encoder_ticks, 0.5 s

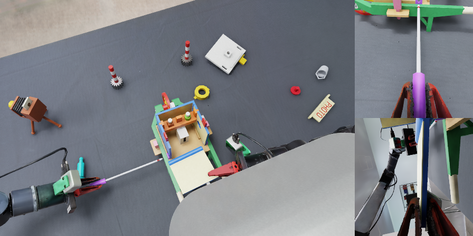R joints -11 122 -47 -16 7 63, 246 -58 137, 22 97 -11, -20 -7 -98, 5. L joints -9 118 -83 -52 44 99, 364 237 77, -3 -87 -50, -100 3 1, 12. Camera 169 79 783, 37 -16 -91, -40 -92 0
1921,3440,1510,1867,2123,2763,5,1948,3396,1108,1453,2547,3169,12

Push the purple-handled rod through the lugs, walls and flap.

1877,3439,1465,1752,2185,2935,0,1948,3396,1108,1453,2547,3169,0
